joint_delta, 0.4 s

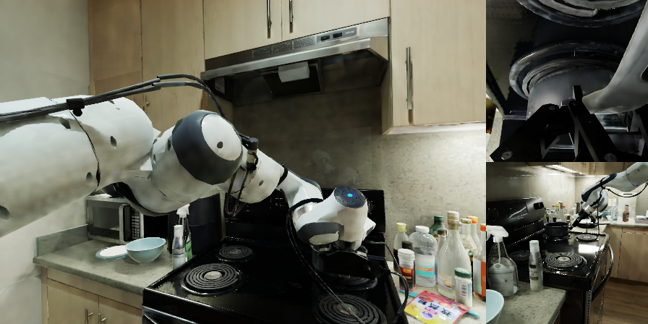R joints -5 68 -27 -60 78 147 -72, 842 -289 77, 64 7 -76, -9 100 1, 36. Camera 18 -295 425, 92 38 0, 38 -92 -2

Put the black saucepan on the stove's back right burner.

R491525502531509518510465
